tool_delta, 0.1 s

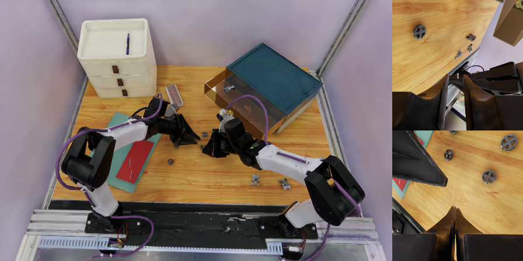R 26 861 421, -66 60 46, 75 57 33, 0. L -10 850 462, 81 56 14, 52 -82 25, 19. Camera 957, -1 86 51, 100 1 0

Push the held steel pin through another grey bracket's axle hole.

R500498500521501477499 L493502492499472503501
